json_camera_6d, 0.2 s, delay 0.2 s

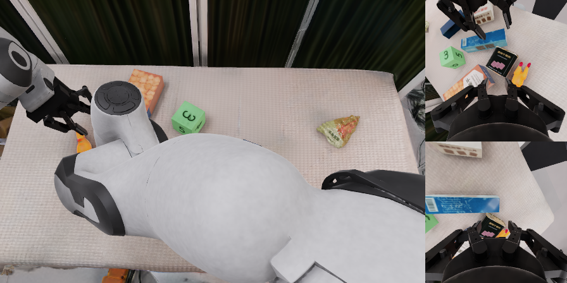R -230 57 764, -26 38 89, -73 52 -44, 66. L -322 -46 812, 41 51 76, -78 62 0, 42. Camera 837, 0 -39 -92
{"right": {"position": [-0.230, 0.057, 0.764], "rotation": [0.632, 0.762, -0.139, -0.729, 0.524, -0.441], "gripper": 0.066}, "left": {"position": [-0.322, -0.046, 0.812], "rotation": [0.470, 0.594, -0.653, -0.782, 0.623, 0.004], "gripper": 0.042}}

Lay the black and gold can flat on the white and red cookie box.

{"right": {"position": [-0.230, 0.054, 0.777], "rotation": [0.627, 0.763, -0.154, -0.743, 0.526, -0.414], "gripper": 0.066}, "left": {"position": [-0.330, -0.044, 0.817], "rotation": [0.436, 0.613, -0.659, -0.816, 0.578, -0.002], "gripper": 0.041}}
